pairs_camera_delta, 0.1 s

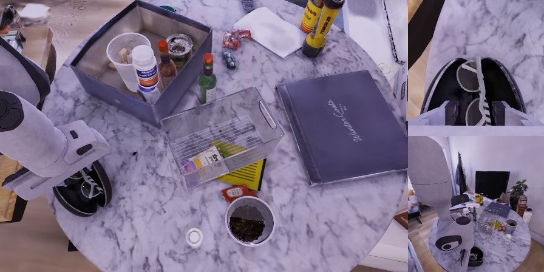R -304 92 644, -1 45 89, 79 -54 28, 42. Camera 670, 0 -45 -89

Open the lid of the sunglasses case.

position x=+0 y=+3 z=+6 rotation rx=+0.1 ry=-0.1 rz=+0.0 grip=+1
